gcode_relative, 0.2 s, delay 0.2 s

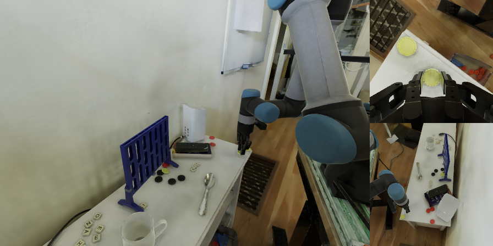R 323 -268 31, 0 1 -100, -42 91 1, 29. Camera 323 548 525, 32 -85 -42, -93 -36 1

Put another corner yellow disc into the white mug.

G91 G1 X13.2 Y35.3 Z23.3 A0.0 B0.0 C0.0 S0.4
